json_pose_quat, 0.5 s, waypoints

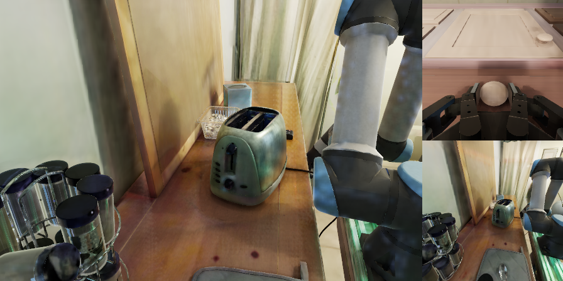R 217 -431 -174, 50 3 -87, -7 100 0, 40. Camera 267 509 437, 27 -86 -44, -96 -29 -3
{"arm": {"position": [0.217, -0.431, -0.174], "rotation": [0.259, -0.032, 0.965, 0.007], "gripper": 0.040}}

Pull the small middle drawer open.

{"arm": {"position": [0.151, -0.435, -0.171], "rotation": [0.259, -0.033, 0.965, 0.007], "gripper": 0.000}}
